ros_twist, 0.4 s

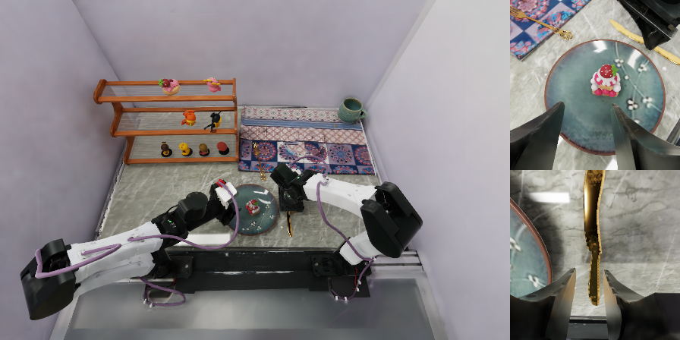R 196 -139 36, 23 0 -97, 1 -100 1, 33. L 190 59 130, 58 -74 -35, -79 -61 -4, 54. Camera -122 8 859, 52 -2 -86, -2 -100 2

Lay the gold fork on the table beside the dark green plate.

right_twist: {linear: {x: 0.061, y: 0.028, z: 0.038}, angular: {x: 0.02, y: -0.01, z: 0.06}}
right_gripper: {position: 0.032}
left_twist: {linear: {x: 0.067, y: 0.114, z: 0.060}, angular: {x: 0.04, y: 0.07, z: 0.42}}
left_gripper: {position: 0.054}
